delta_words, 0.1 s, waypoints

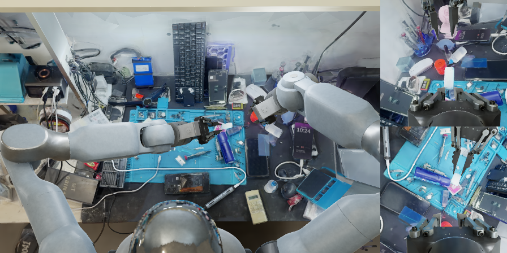R 221 1075 474, -19 96 18, -50 -25 83, 30. L 117 1135 461, 68 64 36, 21 30 -93, 18. Camera 1269, 1 93 38, 100 -1 0

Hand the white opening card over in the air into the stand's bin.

R left 20 up 2 near 13 tipnear 1 cw 1 tipleft 1 L right 21 up 5 near 5 tipnear 1 ccw 4 tipright 3 close 15
